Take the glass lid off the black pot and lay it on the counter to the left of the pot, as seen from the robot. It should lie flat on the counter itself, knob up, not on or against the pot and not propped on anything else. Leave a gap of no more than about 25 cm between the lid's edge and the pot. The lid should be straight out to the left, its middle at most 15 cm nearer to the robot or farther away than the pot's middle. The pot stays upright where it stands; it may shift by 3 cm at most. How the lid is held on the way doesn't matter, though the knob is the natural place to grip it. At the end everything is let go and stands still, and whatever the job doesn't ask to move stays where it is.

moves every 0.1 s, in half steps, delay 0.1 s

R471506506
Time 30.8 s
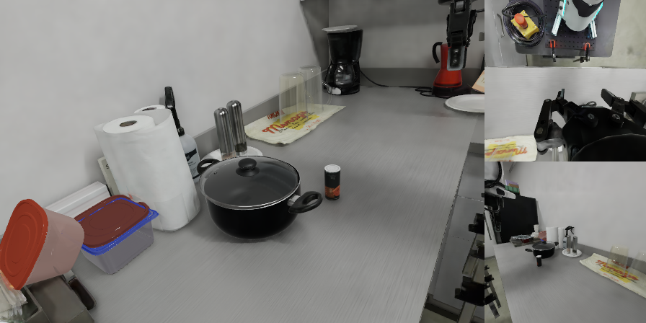C526 R592538385496598479440481422088e672438312

R442510513504500499500
R428512515
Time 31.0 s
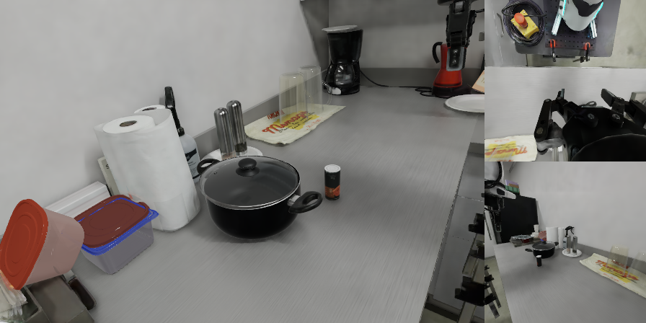C526 R591538386496598480441482422088e671438313

R411514517504502499500
R402514522504504499500
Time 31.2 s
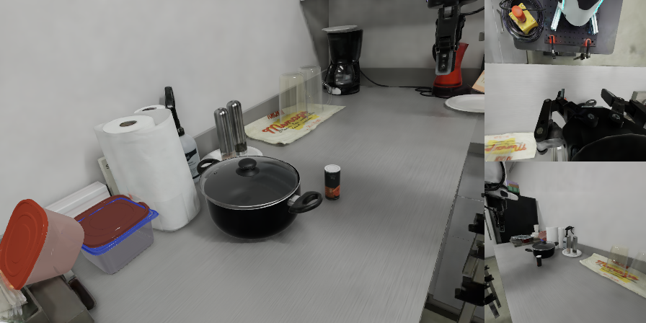C526 R587539386496598482441483421088e669437315

R396516525504504499500
R417512522
